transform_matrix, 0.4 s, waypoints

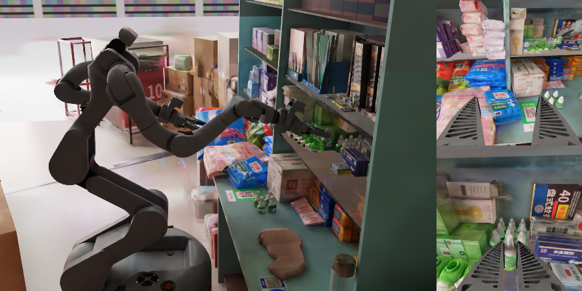R 814 -96 379, 92 15 -37, 16 -99 0, 25. L 339 261 303, 92 0 -39, -1 -100 -2, 119. Base. Camera 217 -1794 966, 8 94 -34, 100 -9 0
right matrix: 0.367 0.158 0.917 0.814 0.057 -0.987 0.148 -0.096 0.929 -0.002 -0.371 0.379; gripper: 0.025
left matrix: 0.389 -0.015 0.921 0.339 -0.028 -1.000 -0.004 0.261 0.921 -0.024 -0.389 0.303; gripper: 0.119
base: 0.000 0.000 0.000

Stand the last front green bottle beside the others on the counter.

right matrix: 0.372 0.158 0.915 0.671 0.053 -0.987 0.149 -0.089 0.927 -0.007 -0.376 0.357; gripper: 0.018
left matrix: 0.389 -0.015 0.921 0.339 -0.028 -1.000 -0.004 0.261 0.921 -0.024 -0.390 0.303
